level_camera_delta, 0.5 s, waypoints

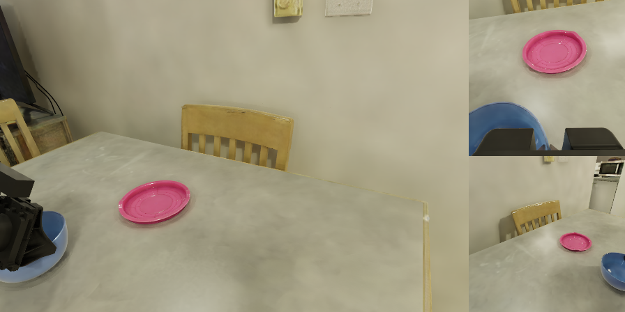R -356 360 383, 33 55 77, 87 14 -47, 4. Camera 423, -3 45 89, 100 6 0

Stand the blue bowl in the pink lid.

R554452546500511499496
